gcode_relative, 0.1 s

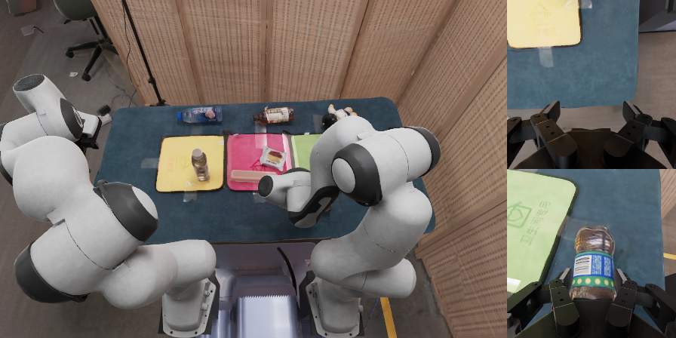R 304 -200 35, 14 -59 -80, -97 -25 1, 57. L 342 553 312, -1 1 -100, -100 1 1, 85. Camera -183 23 1161, 50 1 -86, 1 -100 0

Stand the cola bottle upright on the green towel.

T1 G91 G1 X11.4 Y-3.3 Z9.3 A3.9 B0.9 C0.0 S17.6
